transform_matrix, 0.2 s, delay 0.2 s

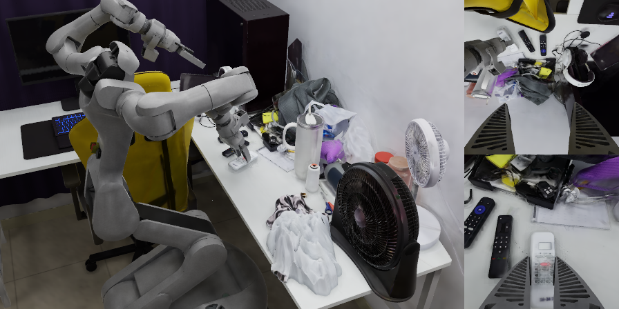R 475 169 34, 41 16 -90, 37 -93 0, 46. L 345 338 419, 78 1 -63, -1 100 0, 118. Camera -242 -1443 1252, 32 76 -56, 92 -38 0
right matrix: 0.835 0.365 0.411 0.475 0.328 -0.931 0.161 0.169 0.442 0.000 -0.897 0.034; gripper: 0.046
left matrix: -0.629 -0.012 0.777 0.345 -0.007 1.000 0.010 0.338 -0.777 0.001 -0.629 0.419; gripper: 0.118

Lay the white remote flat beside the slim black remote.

right matrix: 0.838 0.366 0.404 0.473 0.327 -0.931 0.164 0.167 0.436 -0.005 -0.900 0.027; gripper: 0.068
